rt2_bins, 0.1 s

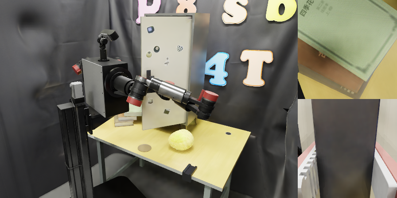R 276 -71 516, 29 96 7, 96 -29 -1, 29. L 400 407 303, 33 1 -95, 2 -100 0, 70. Camera -550 -1216 902, 55 76 -34, 81 -59 0

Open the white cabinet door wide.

0 127 123 128 128 128 130 188 128 128 128 128 128 128 0
